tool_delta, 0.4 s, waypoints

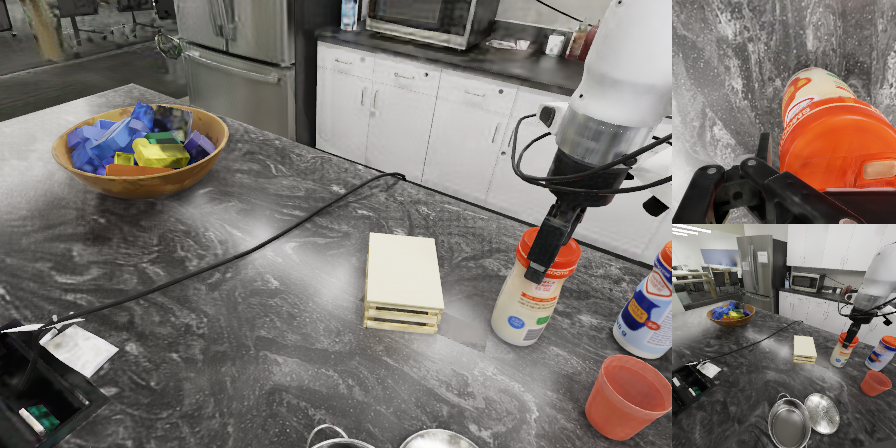R 302 381 445, -1 100 0, -63 0 -78, 87. Camera 517, 3 59 80, 100 -5 0

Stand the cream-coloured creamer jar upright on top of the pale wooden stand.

R498501498500500500501
